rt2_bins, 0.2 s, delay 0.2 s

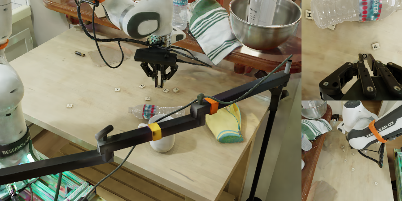R 510 -171 73, 3 0 -100, -37 93 -1, 17. Camera -375 -796 811, 64 48 -60, 60 -80 0

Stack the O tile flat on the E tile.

0 137 126 128 127 128 117 255
